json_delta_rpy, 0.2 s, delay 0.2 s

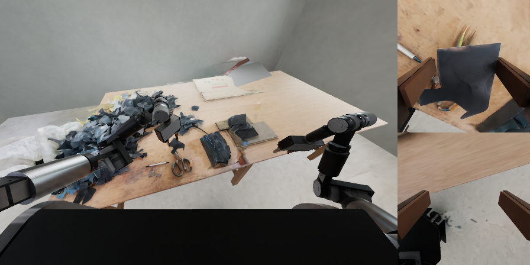R 479 -478 102, 24 1 -97, -2 -100 -2, 74. L 555 164 97, 0 0 -100, 82 -58 0, 63. Base. Camera 135 1 656, 66 0 -75, 0 -100 0

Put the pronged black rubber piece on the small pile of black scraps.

{"left": {"grip": 0.31}, "base": {"forward": 9.5, "left": -4.4, "turn_left": -1.1}}
